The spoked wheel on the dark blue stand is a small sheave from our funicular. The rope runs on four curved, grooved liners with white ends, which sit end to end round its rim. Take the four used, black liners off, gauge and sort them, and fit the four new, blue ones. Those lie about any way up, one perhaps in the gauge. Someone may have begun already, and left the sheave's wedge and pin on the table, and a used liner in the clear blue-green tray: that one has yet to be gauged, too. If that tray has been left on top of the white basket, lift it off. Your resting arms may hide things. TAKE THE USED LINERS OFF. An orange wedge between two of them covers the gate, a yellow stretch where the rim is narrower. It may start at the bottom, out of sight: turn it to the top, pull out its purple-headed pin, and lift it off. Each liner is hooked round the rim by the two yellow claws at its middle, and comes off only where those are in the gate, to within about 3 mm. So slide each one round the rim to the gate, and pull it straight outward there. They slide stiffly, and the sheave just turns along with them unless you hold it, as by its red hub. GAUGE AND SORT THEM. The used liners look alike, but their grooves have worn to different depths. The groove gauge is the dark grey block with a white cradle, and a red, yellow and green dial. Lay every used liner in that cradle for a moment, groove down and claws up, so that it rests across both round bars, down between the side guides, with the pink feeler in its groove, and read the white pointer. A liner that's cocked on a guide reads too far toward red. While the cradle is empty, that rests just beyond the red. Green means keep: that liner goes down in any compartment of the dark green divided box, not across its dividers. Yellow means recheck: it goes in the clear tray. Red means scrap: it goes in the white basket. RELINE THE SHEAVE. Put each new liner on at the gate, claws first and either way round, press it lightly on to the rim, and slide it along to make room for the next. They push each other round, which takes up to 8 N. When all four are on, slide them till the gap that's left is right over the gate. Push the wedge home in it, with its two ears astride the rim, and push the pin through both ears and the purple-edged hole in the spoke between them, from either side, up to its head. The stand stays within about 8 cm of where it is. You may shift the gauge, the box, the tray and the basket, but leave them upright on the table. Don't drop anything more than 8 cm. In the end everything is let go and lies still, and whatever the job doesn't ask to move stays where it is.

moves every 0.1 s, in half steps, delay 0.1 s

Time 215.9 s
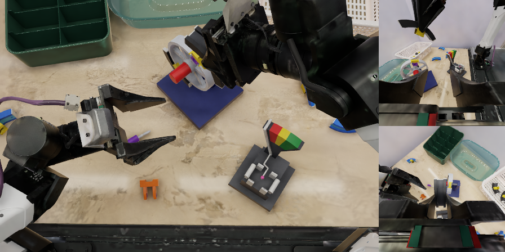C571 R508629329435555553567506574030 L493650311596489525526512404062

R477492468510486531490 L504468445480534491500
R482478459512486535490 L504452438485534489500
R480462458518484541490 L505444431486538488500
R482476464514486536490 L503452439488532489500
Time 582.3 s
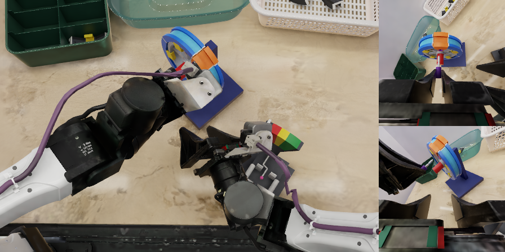C571 R504674316472508596583552520060 L493661333546546576558549435014

L506504501
hold
hold
hold
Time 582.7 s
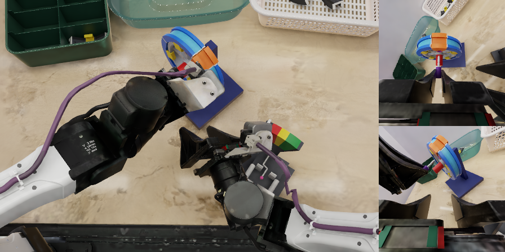C571 R504674316472508596583552520060 L494662333547547575557549434014

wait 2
L500500500
hold
L505500503
L509500505501500498490
L512500507
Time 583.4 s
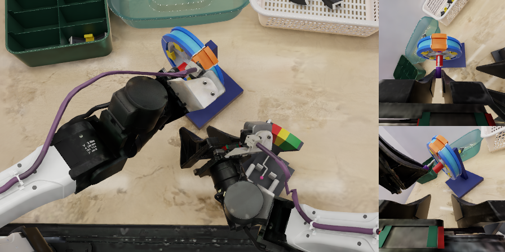C571 R504674316472508596583552520060 L494661333547546575557549434014

L512502507
L509500505
L507498504
L503496502
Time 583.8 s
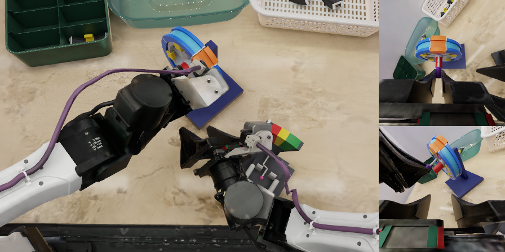C571 R504674316472508596583552520060 L496662334547546575557549434014

L503496499
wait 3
L501498503
hold
L504498505
L508500507
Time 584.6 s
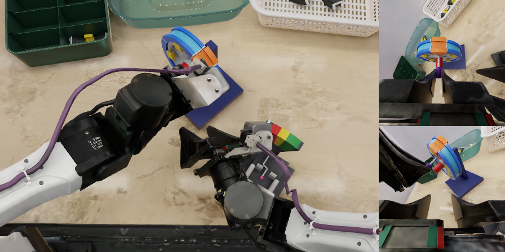C571 R504674316472508596583552520060 L496661334547546575557549434014

L508502509
L510502510
L509502508
L508500507
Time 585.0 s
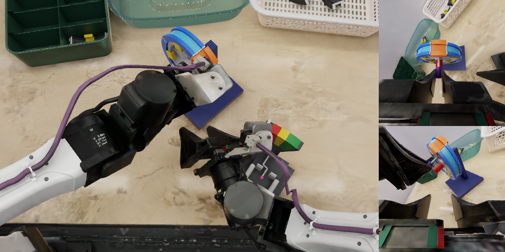C571 R504674316472508596583552520060 L497661335547546575557549434014

L504500505
L502502504
hold
hold
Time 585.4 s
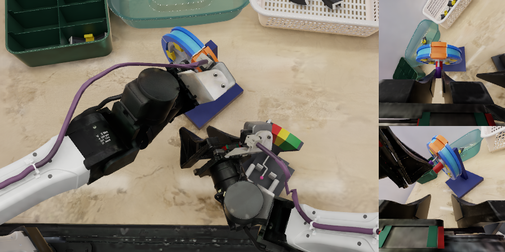C571 R504674316472508596583552520060 L498661336547546575557549434014

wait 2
L501500503
L502500504
L507500508
L512500511
L514500515
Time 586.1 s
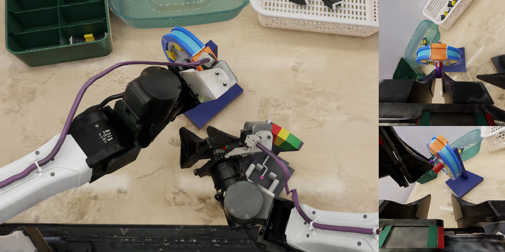C571 R504674316472508596583552520060 L499661337547546575557549434014

L514500515
L513500514
L511500513
L510500515
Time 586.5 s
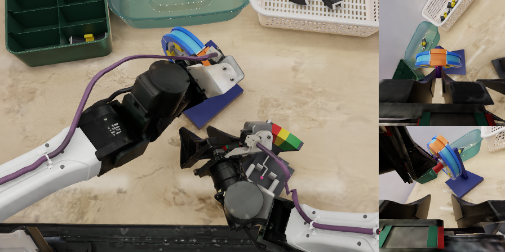C571 R504674316472508596583552520060 L502661339547546575557549434014

L508500514
L506500510
L504500509
L504500509
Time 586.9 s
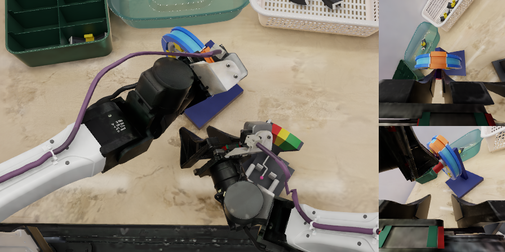C571 R504674316472508596583552520060 L503662340547546575557549434014

L504500509
L504500509
L504500509
L504500509
L504498509
L504500509
L504500509
L504500509
L504500509
L504500509
L504500509
L504500509
L503500506
L501500503
L492500493500498500490
L484502484
L471502474
L461504464
